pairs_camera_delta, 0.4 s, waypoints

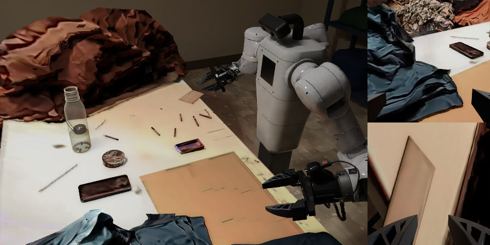R 94 -183 1686, -87 40 28, -49 -74 -45, 29. L 213 186 845, -96 19 23, 11 -49 87, 90. Camera 789, 0 -85 -52

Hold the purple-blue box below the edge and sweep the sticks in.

R: position x=+39 y=+10 z=+42 rotation rx=+0.5 ry=-10.6 rz=+20.7 grip=+1
